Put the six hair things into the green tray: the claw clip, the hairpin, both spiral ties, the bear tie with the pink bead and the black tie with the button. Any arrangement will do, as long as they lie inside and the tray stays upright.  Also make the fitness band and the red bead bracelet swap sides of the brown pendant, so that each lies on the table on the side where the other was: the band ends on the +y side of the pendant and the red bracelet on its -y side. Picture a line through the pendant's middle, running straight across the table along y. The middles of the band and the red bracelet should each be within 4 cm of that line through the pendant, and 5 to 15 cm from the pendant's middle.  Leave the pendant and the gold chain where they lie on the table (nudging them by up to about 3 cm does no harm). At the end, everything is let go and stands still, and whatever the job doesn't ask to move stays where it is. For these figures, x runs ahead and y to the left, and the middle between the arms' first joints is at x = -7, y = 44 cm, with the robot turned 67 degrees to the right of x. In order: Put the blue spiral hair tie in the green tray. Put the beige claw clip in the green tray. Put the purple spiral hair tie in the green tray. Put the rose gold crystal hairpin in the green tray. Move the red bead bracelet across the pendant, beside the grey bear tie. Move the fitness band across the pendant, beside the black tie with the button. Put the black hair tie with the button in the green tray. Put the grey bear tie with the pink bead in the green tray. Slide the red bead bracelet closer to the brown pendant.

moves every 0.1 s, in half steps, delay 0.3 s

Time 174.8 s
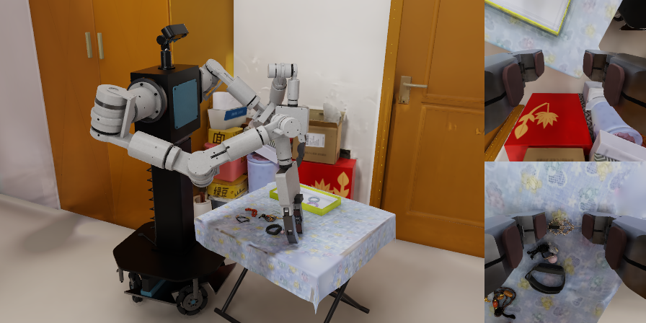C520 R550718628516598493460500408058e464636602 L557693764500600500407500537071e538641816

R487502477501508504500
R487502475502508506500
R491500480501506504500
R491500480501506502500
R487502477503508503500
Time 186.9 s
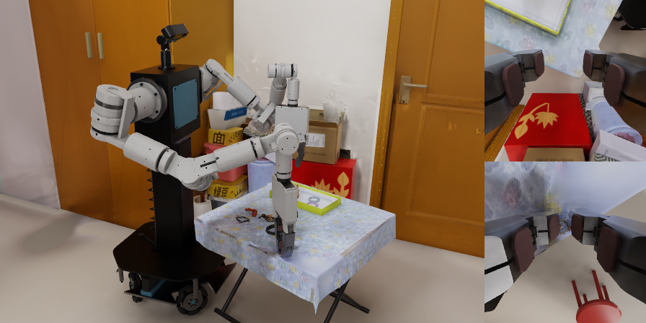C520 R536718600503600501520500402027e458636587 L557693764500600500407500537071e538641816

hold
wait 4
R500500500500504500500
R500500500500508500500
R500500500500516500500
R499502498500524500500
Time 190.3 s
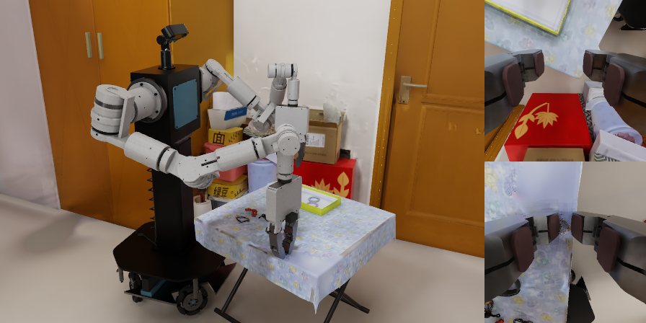C520 R535718598501600501433501426028e459635588 L557693764500600500407500537071e538641816

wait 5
R500492500
R500486500
R502482499500490500525
R502478499500480500525
R500478500500476500536
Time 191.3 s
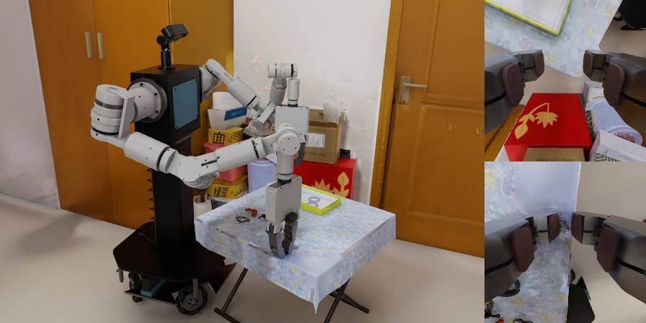C520 R534718598500600500432500426028e459634588 L557693764500600500407500537071e538641816

R500482500500474500529
R502488499500480500509
R503494501500484500500
R501496504500492500500
hold
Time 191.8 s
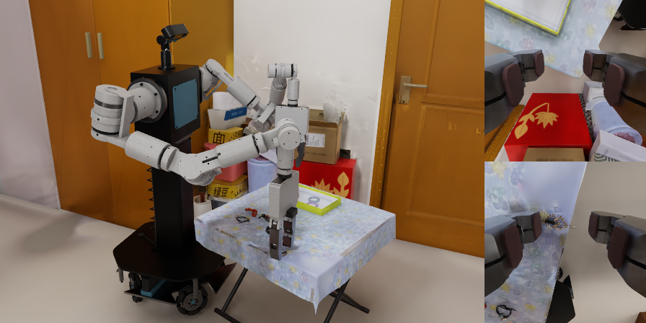C520 R534713597499600500448500415081e460632588 L557693764500600500407500537071e538641816

Re497496492
Re497496491
hold
hold
Re497496491
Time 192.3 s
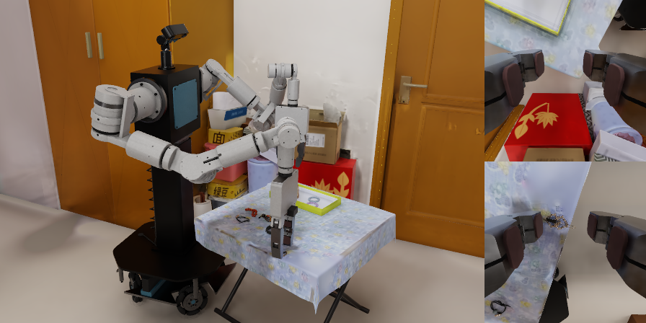C520 R534713598499600500452500412079e461633590 L557693764500600500407500537071e538641816

Re497496491
hold
hold
Re497496491
Re497496491
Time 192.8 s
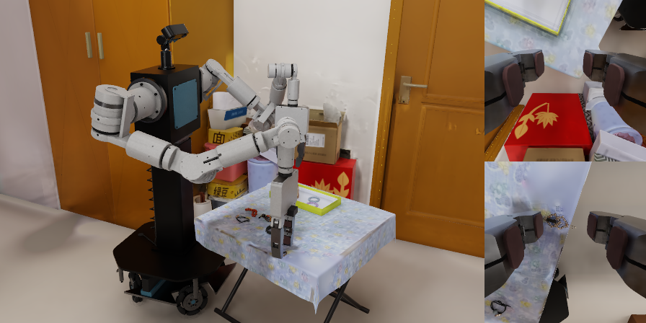C520 R534713598499600500452500412080e461633590 L557693764500600500407500537071e538641816

hold
hold
Re497496491
Re497496491
hold
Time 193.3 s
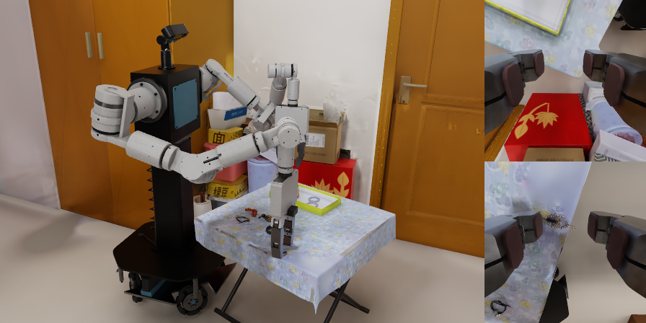C520 R534713598499600500452500412082e461633590 L557693764500600500407500537071e538641816

hold
Re497496491
R501502502499504498460
R501502504499508498460
R503500503499510498490
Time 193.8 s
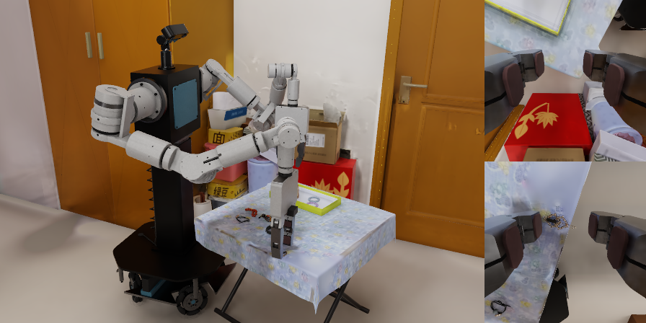C520 R534713598499600500452500412083e461633590 L557693764500600500407500537071e538641816

R501502504497512499490
R502502506497512499505e497494491
R502502506499512498500e495492487
R500502500500508500500
R501502502500508500500
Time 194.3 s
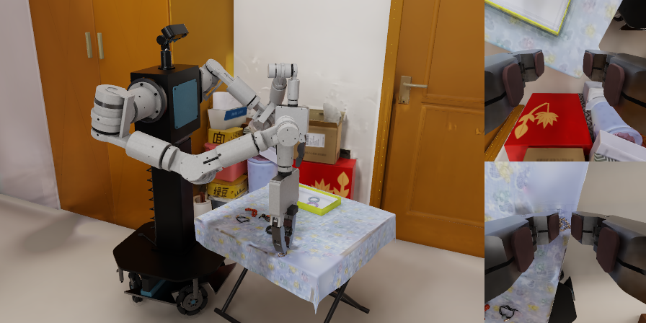C520 R535712599501600499445500417029e460634590 L557693764500600500407500537071e538641816

R501502504499510498500
R502502506499512498500
R502502506497512499500
R502504506497510499500
R502504506499510498500
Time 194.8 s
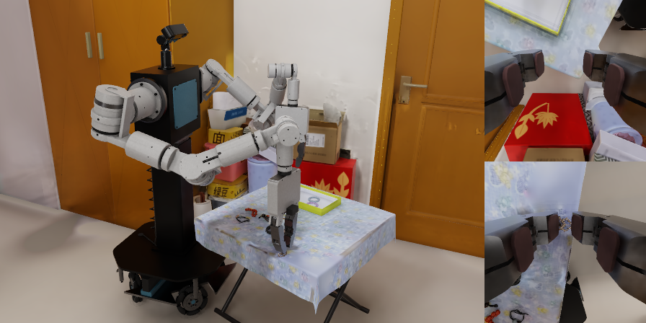C520 R536712599502600499438500422029e460633589 L557693764500600500407500537071e538641816

R501502504499508498500e497498492
R501502502e497496492
R499504498
R498506501
R498506501
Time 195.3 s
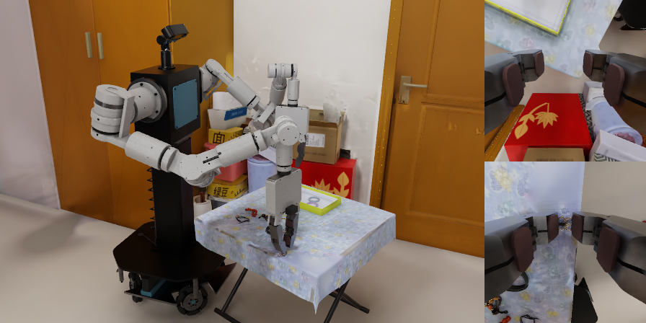C520 R536713601503600497431500427029e460634589 L557693764500600500407500537071e538641816

R500506500500502500505
R500506500
R498506501
hold
R500504500
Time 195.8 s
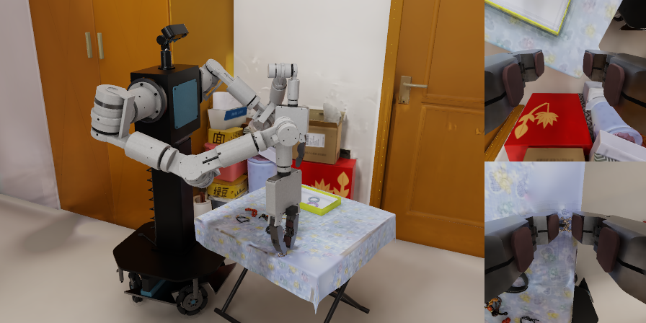C520 R536714601503600497431500427028e460634589 L557693764500600500407500537071e538641816

R501504502
R499504503
R500506500
R500506500
R498506501500500500505
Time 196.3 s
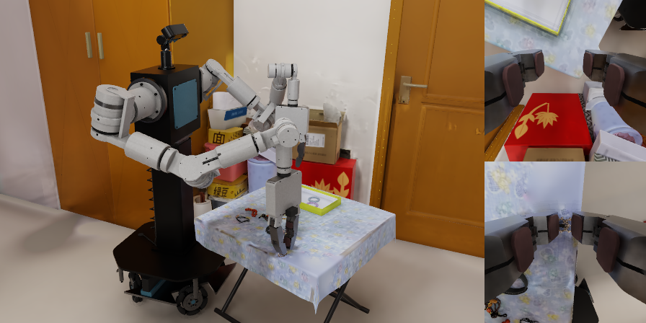C520 R536715601503600497431500427026e459634589 L557693764500600500407500537071e538641816

R498506501
hold
R500504500
R500504500500500500505
R498506501
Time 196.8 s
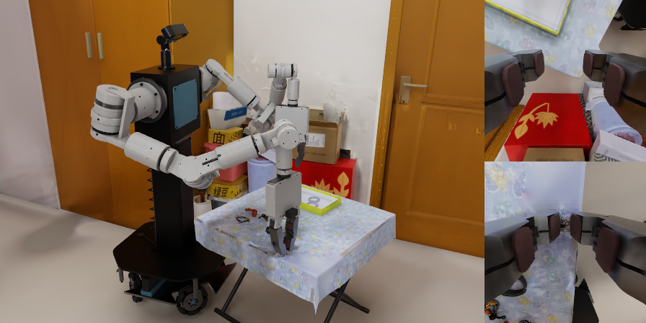C520 R536716601503600497431500427024e459635589 L557693764500600500407500537071e538641816

R499506503
R501504502
R500504500
hold
hold
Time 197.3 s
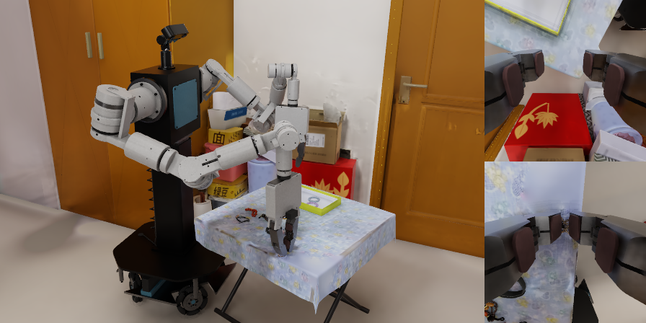C520 R536717601503600497431500427024e459636589 L557693764500600500407500537071e538641816

R498504501
R498504501
R501502502500502500505
R500504500
hold
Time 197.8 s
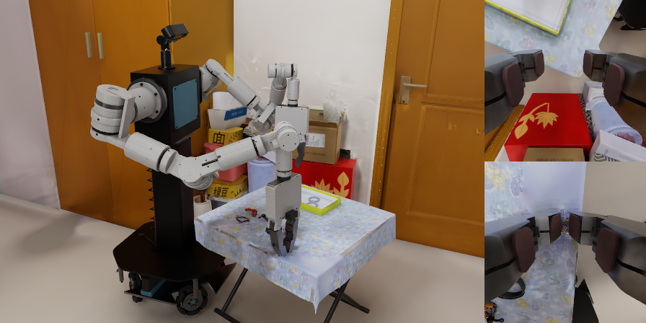C520 R536718601503600497431500427025e459636589 L557693764500600500407500537071e538641816

R500500500
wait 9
R497502499
R495502498
R495502498
R497502497501498502500
R495502498
R495500498
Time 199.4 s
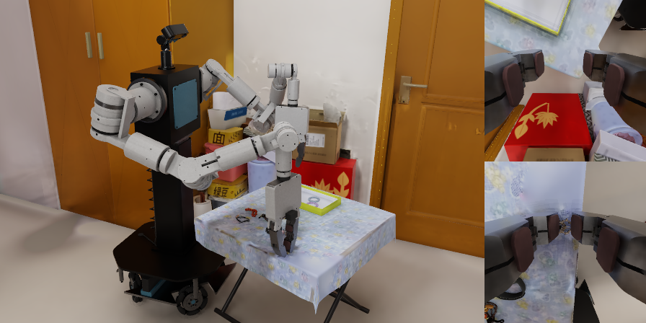C520 R536718600503600497431500428028e459636589 L557693764500600500407500537071e538641816

hold
R497502497
R495502498503500501500
R495502498
R497500497503500501500
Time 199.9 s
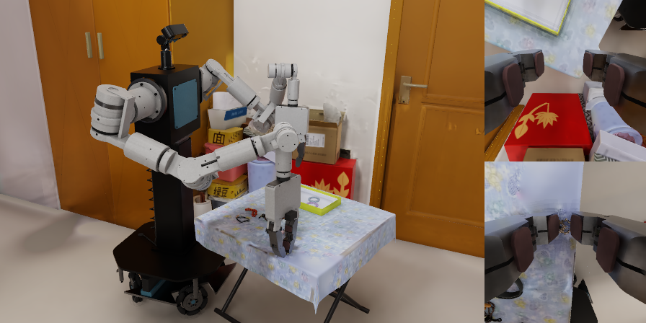C520 R535718600502600498432500427028e458636589 L557693764500600500407500537071e538641816

R495500498
R495500498503500501500
R497502497
hold
hold
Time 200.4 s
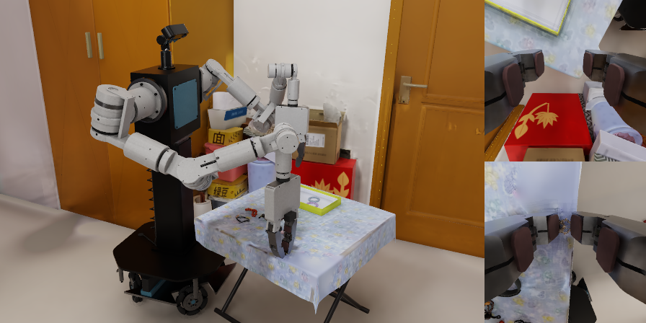C520 R534718599501600500432501427028e458636588 L557693764500600500407500537071e538641816

hold
hold
R500500500
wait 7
R500494500
R500486500
R500482500500490500524
R500478500500482500525
R500480500500478500536
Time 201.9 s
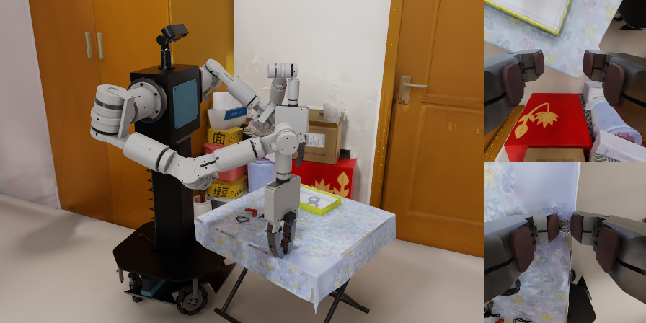C520 R533718599500600500432501427028e458635587 L557693764500600500407500537071e538641816

R502482499500474500529
R502488499500480500509
R501494497500484500500
R499498498500492500500
hold
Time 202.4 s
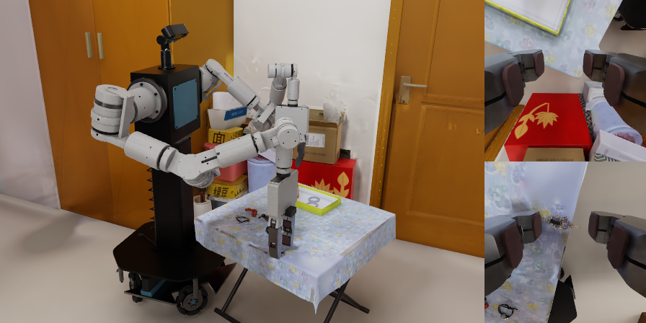C520 R533713599500600500447500415080e459632587 L557693764500600500407500537071e538641816

hold
hold
hold
hold
hold
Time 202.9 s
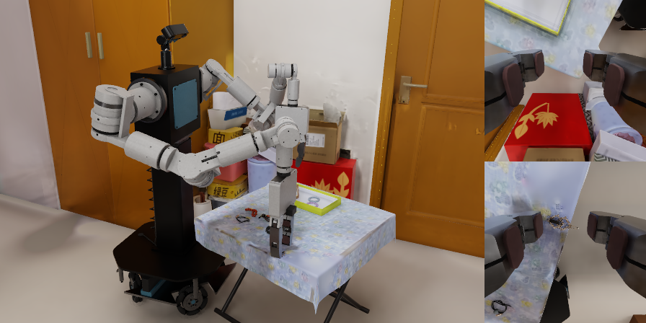C520 R533713598500600500451500413079e459632586 L557693764500600500407500537071e538641816

hold
hold
hold
hold
hold
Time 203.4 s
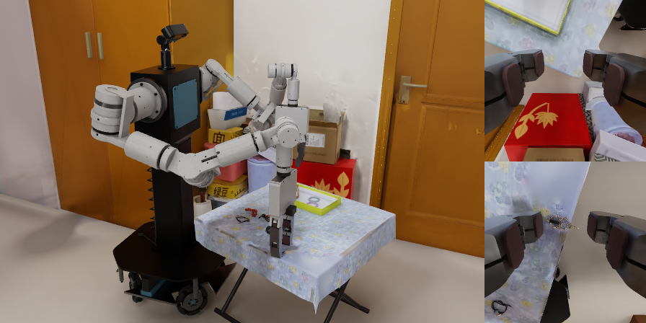C520 R533712598500600500451500413079e459632586 L557693764500600500407500537071e538641816

hold
hold
hold
hold
hold
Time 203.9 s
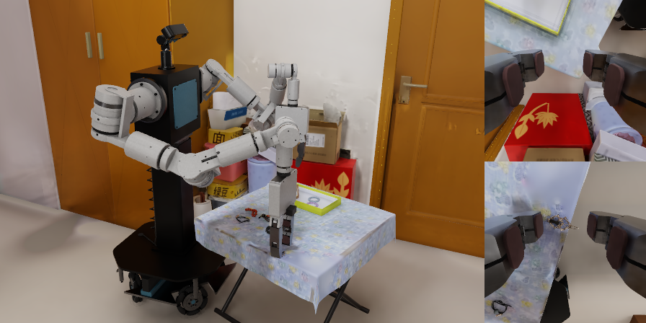C520 R533712598500600500451500413080e459632586 L557693764500600500407500537071e538641816

hold
R498500501500492500500
R497500499500486500500
R495500498500478500500
R494500496500472500500
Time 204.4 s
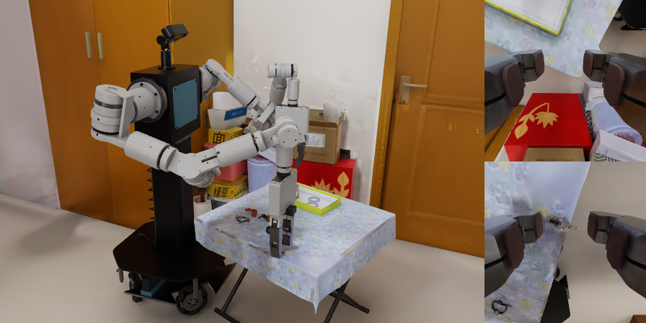C520 R533712598500600500452500412081e459632586 L557693764500600500407500537071e538641816

R494502496500470500500
R492502496500466500500
R492500495500466500500
R494500494500468500500e497510503
R494500496500468500500e498512505
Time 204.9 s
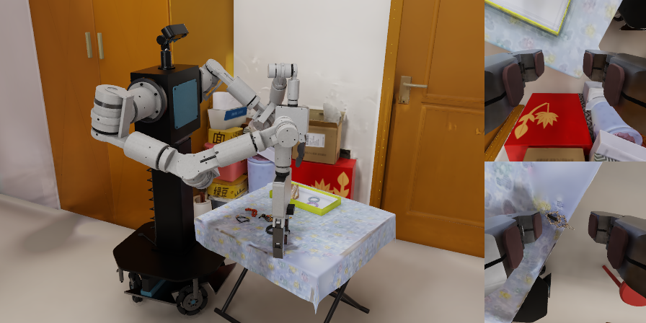C520 R532712598500600500475500403082e458632585 L557693764500600500407500537071e538641816

R493502498500468500500
R492502496500466500500
R492500495500466500500
R494500494500468500500
R494500494498468501500
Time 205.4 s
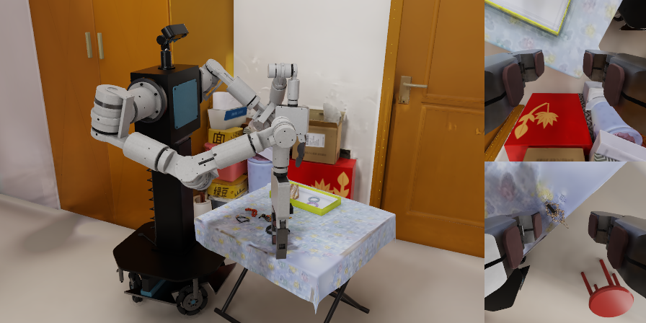C520 R530712597500600500508500400082e457633584 L557693764500600500407500537071e538641816

R492500496498468501500
R492502496500466500500e496512501
R492502495500466500500e494514502
R494502496500468500500
R494502496500468500500
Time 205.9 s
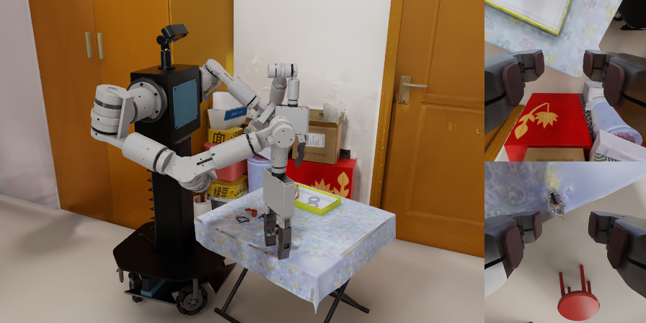C520 R528712595500600500540500408081e456634582 L557693764500600500407500537071e538641816

R494502494500468500500
R494502496500474500500
R495502498500480500500
R497502499500490500500e498510507
Re501510508
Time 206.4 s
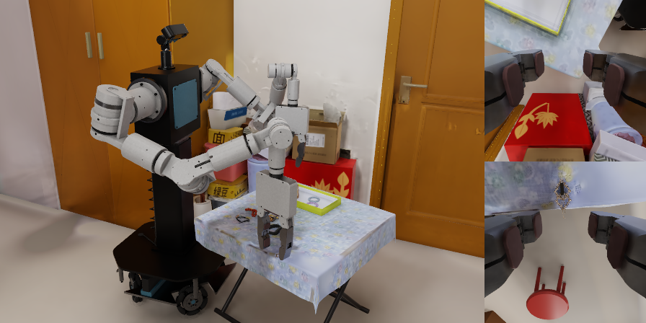C520 R527712594500600500566500425081e455635582 L557693764500600500407500537071e538641816

hold
hold
hold
hold
hold
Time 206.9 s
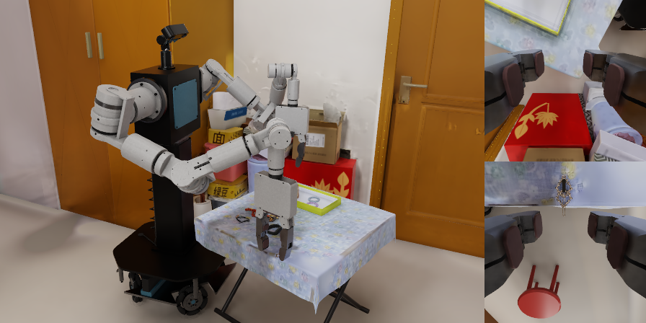C520 R526713594500600500571499429080e454636582 L557693764500600500407500537071e538641816

hold
hold
hold
hold
hold
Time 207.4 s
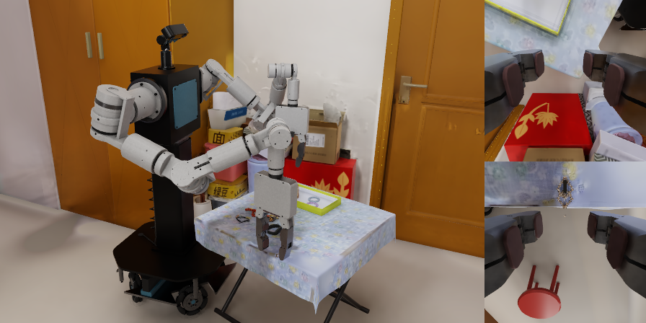C520 R526713594500600500571500429079e454636582 L557693764500600500407500537071e538641816

hold
hold
hold
hold
hold
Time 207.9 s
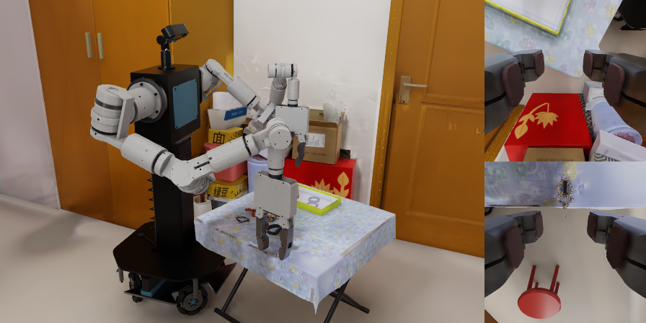C520 R526713594500600500571500429079e454636582 L557693764500600500407500537071e538641816

hold
hold
hold
hold
R500502500500498500460
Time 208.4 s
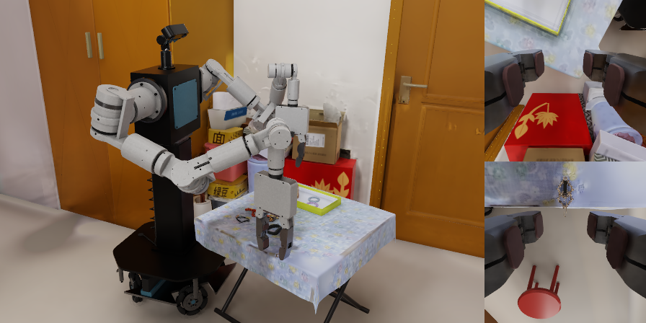C520 R526713594500600500571500429080e454636582 L557693764500600500407500537071e538641816

R498504501500498500460
R498504501500500500488
R500504500500498500491
R500504500
hold
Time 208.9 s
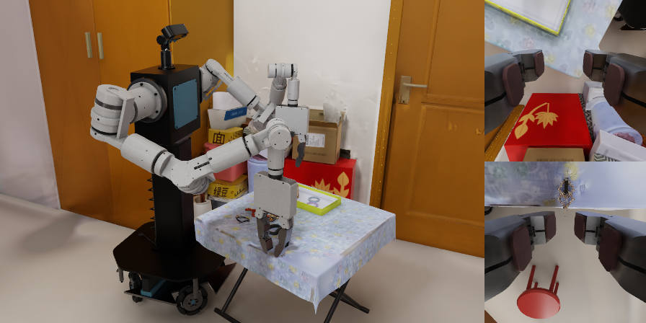C520 R526713594500600500571500430029e454637582 L557693764500600500407500537071e538641816

R500504500
R500504500
R500504500
R499506498
R500506500
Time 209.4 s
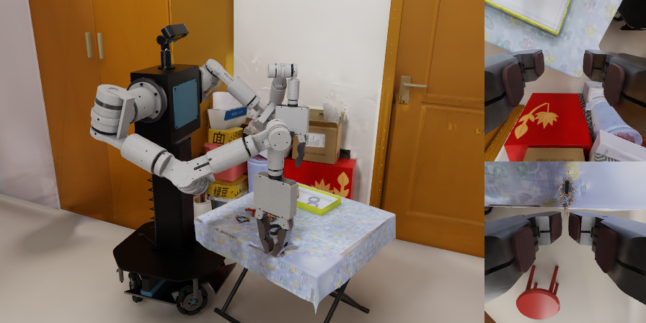C520 R526714595500600500572500430025e454637582 L557693764500600500407500537071e538641816

R500504500
R500504500
R500506500
R500506500
R498506501
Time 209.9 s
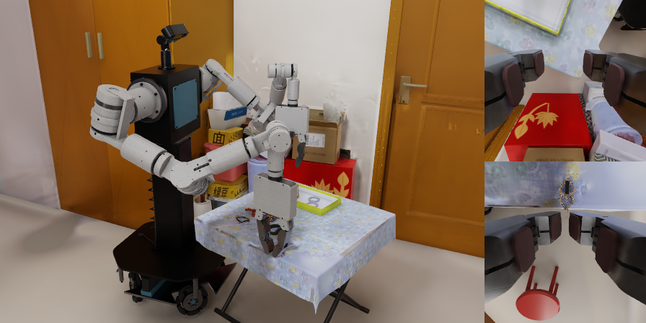C520 R526715595500600500572500430027e454638582 L557693764500600500407500537071e538641816

R499504498
R499504498500498500505
R500504500
R500506500
R500506500
